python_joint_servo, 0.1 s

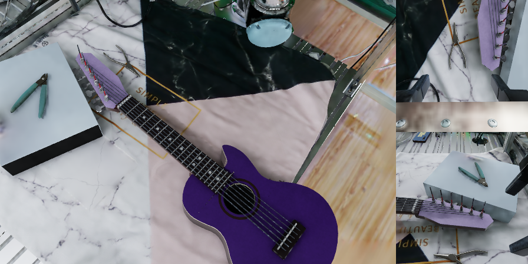R joints -50 -86 88 -80 -78 -129, 422 -229 190, 2 28 -96, 98 -20 -4, 77. Camera 795 335 758, -40 -24 -88, -61 79 6
arm.servo_j([-0.871, -1.506, 1.528, -1.397, -1.364, -2.248])
arm.gripper.move(0.077)

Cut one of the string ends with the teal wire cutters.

arm.servo_j([-0.779, -1.411, 1.457, -1.468, -1.414, -1.956])
arm.gripper.move(0.078)
